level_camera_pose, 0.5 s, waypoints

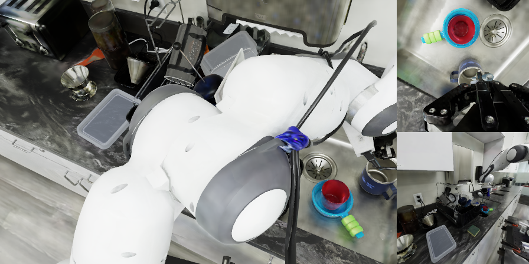R 330 797 416, 3 100 1, -14 -1 99, 8. Camera 1046, -12 83 54, 99 14 0
R582699354503600501486499599008

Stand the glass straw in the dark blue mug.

R587716355506600500485501599000
